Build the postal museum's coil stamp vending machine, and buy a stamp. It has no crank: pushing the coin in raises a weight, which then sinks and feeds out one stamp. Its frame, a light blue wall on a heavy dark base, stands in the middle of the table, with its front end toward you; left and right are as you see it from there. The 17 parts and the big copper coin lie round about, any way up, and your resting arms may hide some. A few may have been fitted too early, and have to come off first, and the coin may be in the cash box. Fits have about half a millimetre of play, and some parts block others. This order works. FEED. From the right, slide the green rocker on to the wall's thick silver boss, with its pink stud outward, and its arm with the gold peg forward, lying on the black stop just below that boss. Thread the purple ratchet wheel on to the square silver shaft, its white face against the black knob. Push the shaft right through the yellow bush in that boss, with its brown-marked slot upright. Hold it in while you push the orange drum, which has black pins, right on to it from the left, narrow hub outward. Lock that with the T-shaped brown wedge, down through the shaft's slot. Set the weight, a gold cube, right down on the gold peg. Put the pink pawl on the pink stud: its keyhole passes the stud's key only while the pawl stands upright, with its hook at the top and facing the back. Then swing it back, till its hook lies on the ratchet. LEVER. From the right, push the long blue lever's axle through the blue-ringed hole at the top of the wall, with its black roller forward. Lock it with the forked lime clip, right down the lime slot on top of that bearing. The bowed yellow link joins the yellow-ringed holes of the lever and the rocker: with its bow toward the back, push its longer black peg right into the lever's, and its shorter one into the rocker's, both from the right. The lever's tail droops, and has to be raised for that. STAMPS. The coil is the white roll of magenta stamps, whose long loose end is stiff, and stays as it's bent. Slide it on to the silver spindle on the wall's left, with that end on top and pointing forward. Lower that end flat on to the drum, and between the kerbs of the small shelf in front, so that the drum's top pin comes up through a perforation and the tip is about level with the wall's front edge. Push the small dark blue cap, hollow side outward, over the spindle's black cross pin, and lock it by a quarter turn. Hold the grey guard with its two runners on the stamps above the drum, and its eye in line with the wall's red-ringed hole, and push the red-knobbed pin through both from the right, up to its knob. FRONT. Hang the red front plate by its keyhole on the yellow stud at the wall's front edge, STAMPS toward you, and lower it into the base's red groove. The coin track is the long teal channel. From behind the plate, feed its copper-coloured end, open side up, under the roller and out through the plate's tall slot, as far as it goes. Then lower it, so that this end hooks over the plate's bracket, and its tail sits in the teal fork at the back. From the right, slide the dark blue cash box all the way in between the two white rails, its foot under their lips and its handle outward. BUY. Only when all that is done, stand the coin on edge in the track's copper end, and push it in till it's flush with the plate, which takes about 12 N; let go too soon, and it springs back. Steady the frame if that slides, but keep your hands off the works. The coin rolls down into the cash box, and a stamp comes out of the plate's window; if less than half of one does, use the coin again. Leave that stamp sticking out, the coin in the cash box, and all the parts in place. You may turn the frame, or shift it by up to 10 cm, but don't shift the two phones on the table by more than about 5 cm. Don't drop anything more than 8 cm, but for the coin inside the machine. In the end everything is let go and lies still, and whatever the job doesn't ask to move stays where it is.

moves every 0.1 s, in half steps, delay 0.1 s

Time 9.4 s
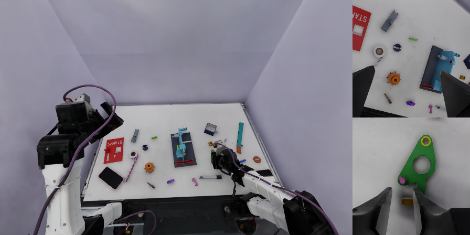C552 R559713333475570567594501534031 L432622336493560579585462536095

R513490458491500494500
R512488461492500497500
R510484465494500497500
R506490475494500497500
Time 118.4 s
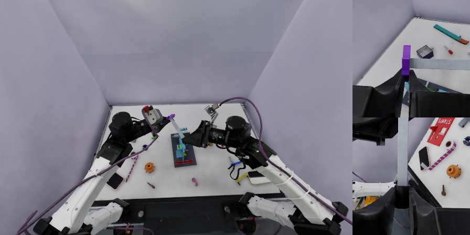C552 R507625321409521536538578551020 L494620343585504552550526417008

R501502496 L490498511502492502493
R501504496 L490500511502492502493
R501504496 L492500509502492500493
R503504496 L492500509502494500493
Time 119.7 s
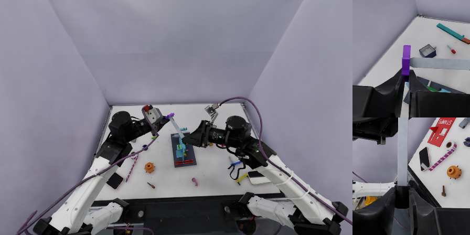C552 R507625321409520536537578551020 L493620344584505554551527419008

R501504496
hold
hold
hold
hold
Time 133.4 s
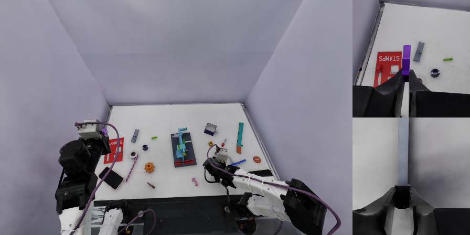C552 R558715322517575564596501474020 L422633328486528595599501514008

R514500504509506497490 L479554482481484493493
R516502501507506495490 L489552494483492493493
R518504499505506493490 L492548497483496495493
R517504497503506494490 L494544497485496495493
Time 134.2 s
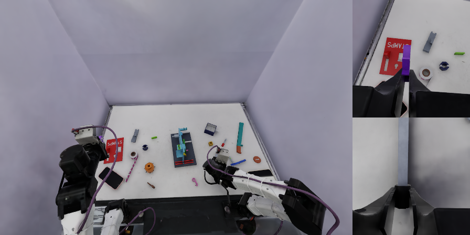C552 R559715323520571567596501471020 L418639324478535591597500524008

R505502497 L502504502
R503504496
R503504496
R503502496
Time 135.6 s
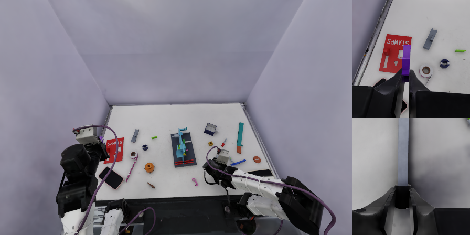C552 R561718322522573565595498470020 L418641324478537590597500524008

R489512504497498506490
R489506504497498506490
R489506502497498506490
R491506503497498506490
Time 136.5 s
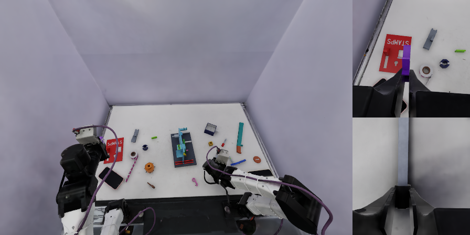C552 R560718323521572566595500470020 L418641324478537590597500524008

R495506495
R497506493
R499504496498500502490
R500502498500500500490
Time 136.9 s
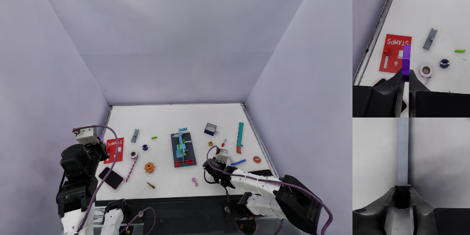C552 R560718323520573566596500471020 L418641324478537590597500524008

R502502498500500500524
R500502498500500500524
R502502498500500500521
R509502495
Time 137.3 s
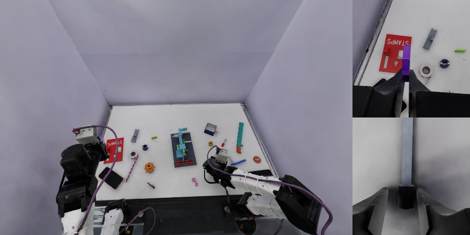C552 R558718324519573566596502471042 L418641324478537590597500524008

R511502494
R511502494
R511502494
R511502496
R511502496
R510498487497502493500
R509494479495500491500
R506486475497500493500
R502478474
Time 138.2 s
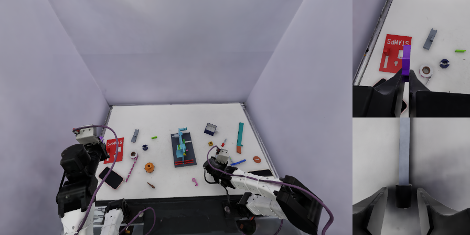C552 R560718322520573565596500471043 L418641324478537590597500524008

R494470475
R487462480
R478452488509504506500
R468444495513504508500
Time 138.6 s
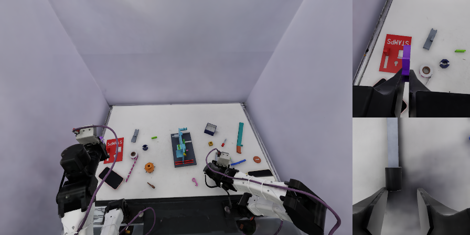C552 R562718316522576562596494473043 L418641324478537590597500524008

R468448507515506510500
R475456514515506508500
R483466520515506506500
R482468521515506506500
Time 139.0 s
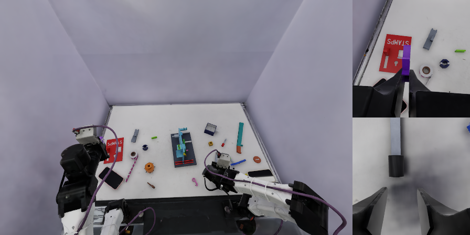C552 R560715313522576561596495473043 L418641324478537590597500524008

R478468525515504508500
R476468524515504508500
R476470523515502508500
R485480516511502506500
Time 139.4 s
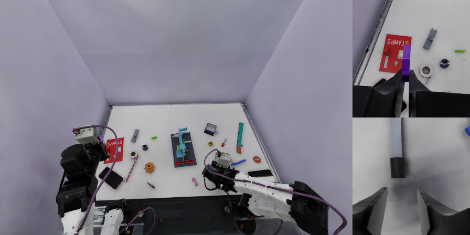C552 R559713314522575563596497471043 L418641324478537590597500524008

R495490507506500503500
R497496504
hold
hold
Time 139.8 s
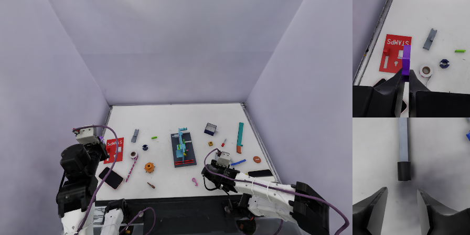C552 R558711316521573566596499471043 L418641324478537590597500524008

hold
R505482485514510498500
R511462469531520495500
R488470462540502492500
R473488465544484489500
R509518495531490485500
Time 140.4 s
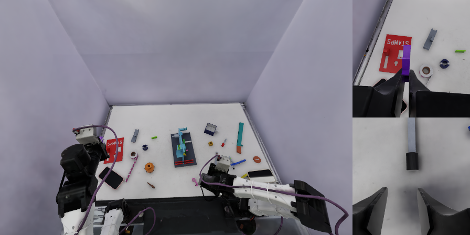C552 R553707311519564575596504473043 L418641324478537590597500524008

R545532523521502485500
R560530532510512487500
R543518523506508491500
R517506509503498492500
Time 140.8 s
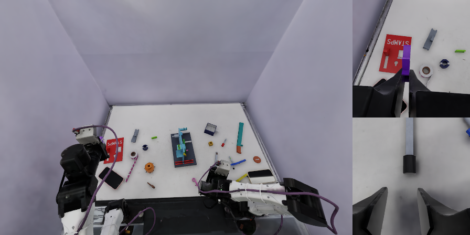C552 R556710312521555581596502473043 L418641324478537590597500524008

R516506503501498492500
R518508499500498490500
R523510498500498488500
R521510497500498490500
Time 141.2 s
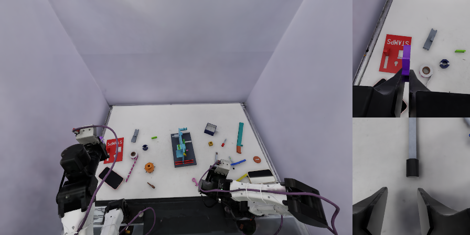C552 R555710313520554582597504474043 L418641324478537590597500524008

R516508499499500492500
R508502499
hold
hold
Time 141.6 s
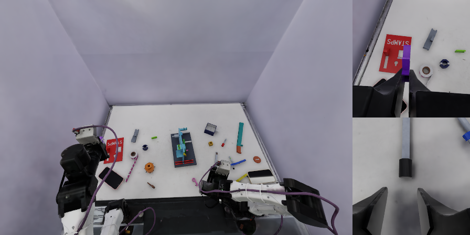C552 R557711313521554582597500475043 L418641324478537590597500524008

R503506507
R504510515
R505516521
R502520523
R497520522
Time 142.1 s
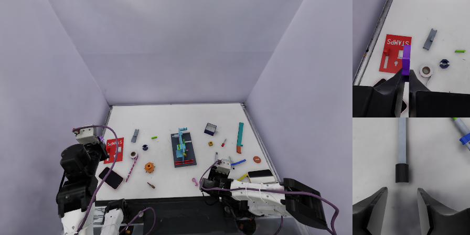C552 R559712315524553581596499473043 L418641324478537590597500524008

R493518521500494502500
R491518521499494504500
R489518518499494504500
R487516516497494506500
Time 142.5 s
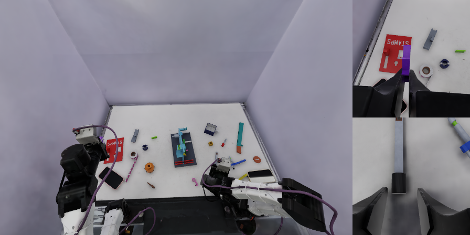C552 R561714319525552582596498473043 L418641324478537590597500524008

R486516514497494506500
R486516514497494508500
R484520512495494507500
R484520512495494507500
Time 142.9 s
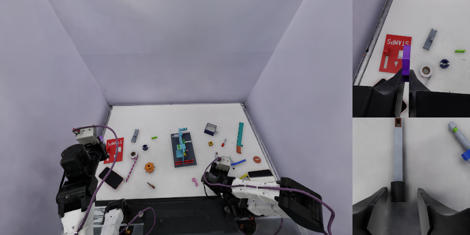C552 R562715321525551583596497472043 L418641324478537590597500524008

R482520511495494507500
R481516505494494509500
R480514501494492509500
R480510499494492509500
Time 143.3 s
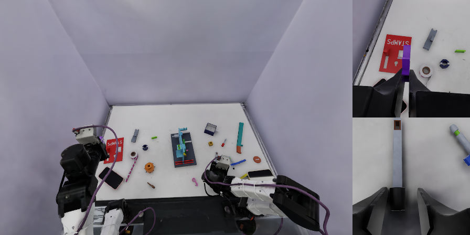C552 R562717323525550583596497472043 L418641324478537590597500524008

R482510497494494509500
R482510497494496509500
R482510497494496509500
R484508497495496507500
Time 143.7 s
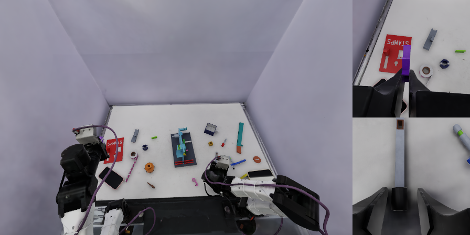C552 R561717323524551583596498474043 L418640324478537590597500524008

R490506498495498505500
R494504499
R496502497
R496504497
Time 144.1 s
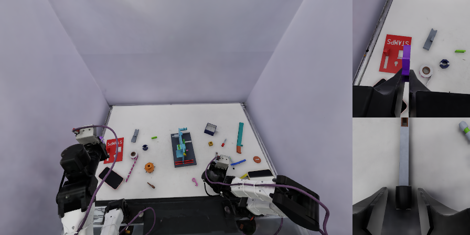C552 R560718323522552582597499475043 L418640324478537590597500524008

R496504497
R496502497
R496502497498498502467
R496504497498498502467
R496504497498498502476
R496502497498500502491
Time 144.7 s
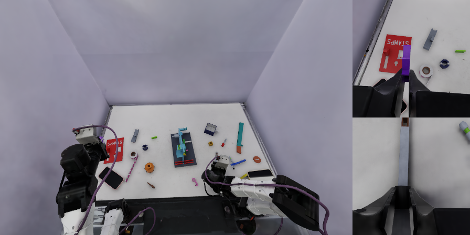C552 R560718323522553582597499475020 L418640324478537590597500524008

R498502498498500502491
R498502498498500502491
R498502498
R498502498
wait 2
R509492493495500495490 L518506527492512501493
R518482487492500489490 L534510554484524499493
R509456491492494487490 L558520590474536500493
R500430498494488485490 L571536611466542499493
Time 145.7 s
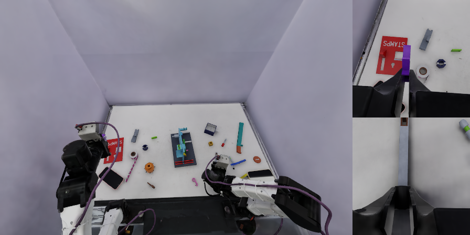C552 R560717322521556580597498476020 L421640329483540590598500519008

R467402515496466473490 L591550614464548500493
R439386527496446463490 L600554607464550500493
R415372535500426449490 L611562593465548503493
R403362539503414444490 L617556581469548501493
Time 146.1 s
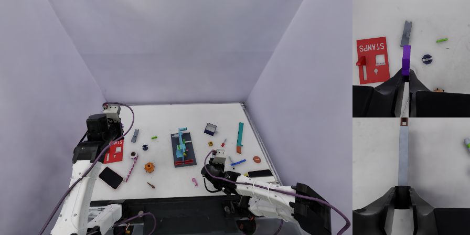C552 R553705324512559580599493491020 L434648349502558582600501497008

R394354540512406439490 L612560560473540502493
R392348541520404438490 L602562545473534502493
R390352543530406440490 L586548518479524503493
R387352545540406442490 L575526502488518502493
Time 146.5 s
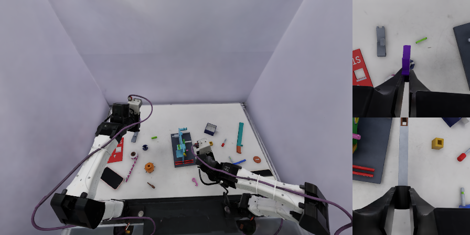C552 R536685329488557581591473532020 L451657362516567572598500478008

R383358550551410445490 L546512489492512501493
R374358555561412451490 L519506485494504501493
R366364564572418457490 L500508488494500501493
R363366569581422462490 L496512487492498501493
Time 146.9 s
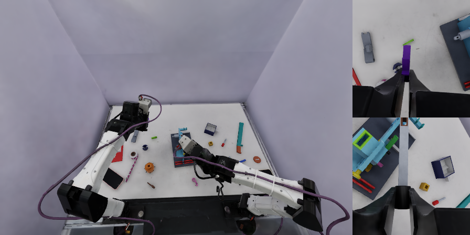C552 R520670335466552579559446560020 L460658362521568570595500470008

R365378572590430470490 L496512487492498501493
R367384570597436475490 L496512487492498501493
R380396566603444478490 L496510489492498501493
R393406560606450481490 L495508491494498499493
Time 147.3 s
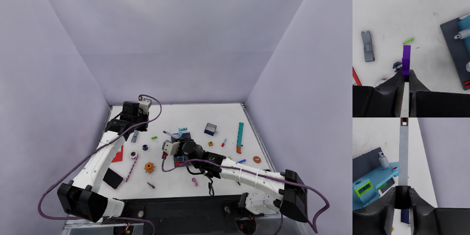C552 R501663343445537575522420556020 L459659362521569569596500471008

R421424550602462482490 L497506493
R445438542598470483490 L498504498
R465448531581482489490
R480452523568488495490
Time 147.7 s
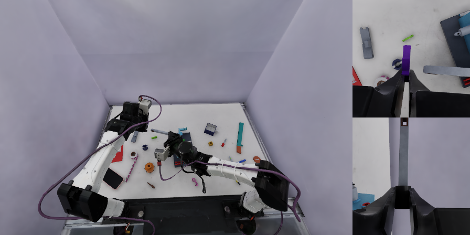C552 R488665350431521570498404527020 L459659361521571568596499471008

R494444515550496502490
R502440511537500508490
R507438507526504512490
R509444506522506514490
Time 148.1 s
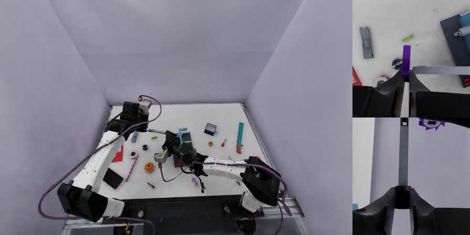C552 R485665351427513567491401510020 L459659361521571568596499471008

R513450508518508511490
R513454506517508511490
R511460506515506510490
R511466506511506510490
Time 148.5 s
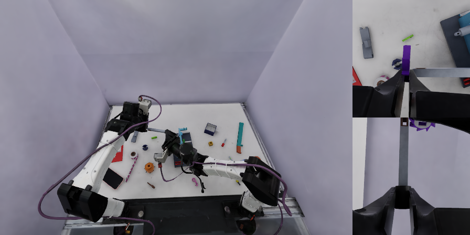C552 R484662351427509567493400505020 L459659361521571568596499471008

R509472506507506509490
R507474505505506509490
R506482503503504507490
R504490501
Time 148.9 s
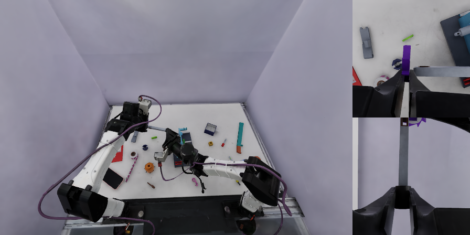C552 R485659352428504569496400502020 L459659361521571568596499471008

R500494500
hold
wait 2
L499504494
L500506490500496500493
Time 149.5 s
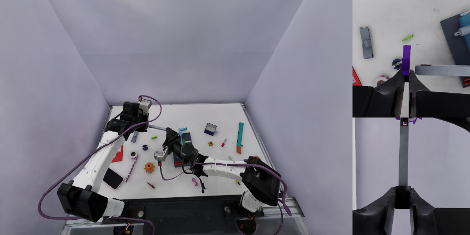C552 R486659352429503570497400501020 L459660361521571567596499471008

L500504490
L502494490502494498493
L504486490507494497493
L506482491507496497493
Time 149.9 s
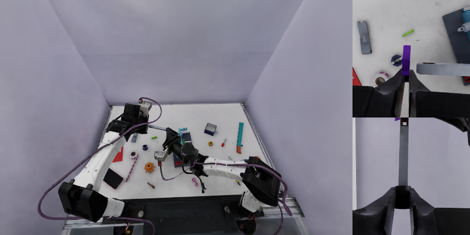C552 R486659352429503570497400501020 L458663360519573565596499473008

L505482493507498497493
L507478497507498497493
R498496500 L504480499506500499493
R498496500 L504480499506500499493
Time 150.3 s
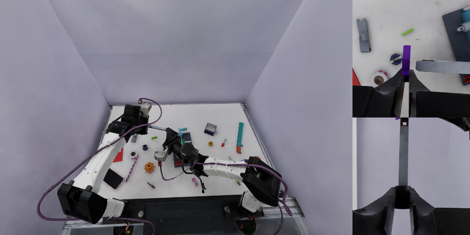C552 R486659352429504570496400502020 L459663359519573566597498475008

R498496500 L504480499506500499493
R498496500 L504480499506500499493
L504482501506500499493
L502488502
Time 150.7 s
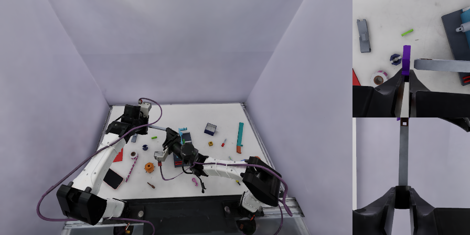C552 R486659352429504570496400501020 L459662358519572567597499475008

L501494504
L499498504
hold
hold
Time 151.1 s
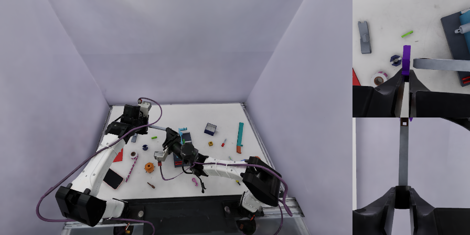C552 R486659352429504570496400501020 L459661358519571568597499475008

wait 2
L502500500
L504500499498500498493
L508500499
L511500498
L511500498
L511500498
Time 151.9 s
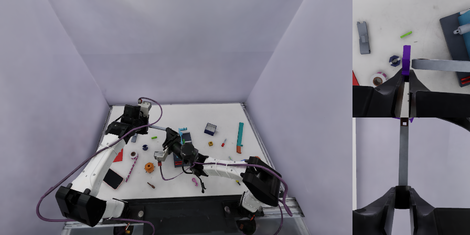C552 R486659352429504570496400501020 L460661358519571568597498475008

L511500498
L511500498
L511500498
L509500497
